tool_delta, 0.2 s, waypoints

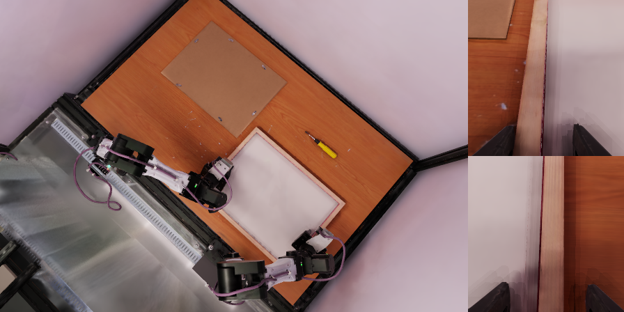R 287 1333 -37, 42 77 47, 74 0 -67, 46. L -27 1335 225, 55 54 64, 76 -1 -65, 35. Camera 1357, 0 98 19, 100 0 0

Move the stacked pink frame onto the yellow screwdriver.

R500500500500501500454 L493489498501494506465
